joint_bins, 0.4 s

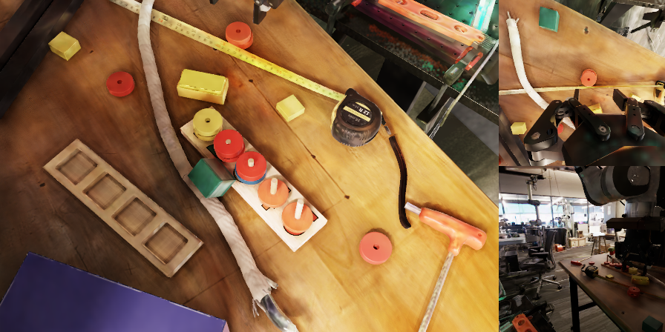R joints -4 -3 -11 -143 0 139 -23, 441 -115 81, -4 1 -100, -15 99 1, 59. Camera 780 204 537, -34 -30 -89, -67 75 1

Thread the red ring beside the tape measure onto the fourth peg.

127 129 126 126 129 131 121 186
